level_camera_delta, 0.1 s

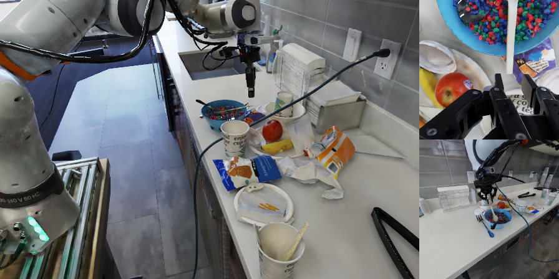R 135 437 966, 5 96 -27, 17 26 95, 29. Camera 560, -3 55 84, 100 5 0

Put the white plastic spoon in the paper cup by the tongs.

R498534495499500502499
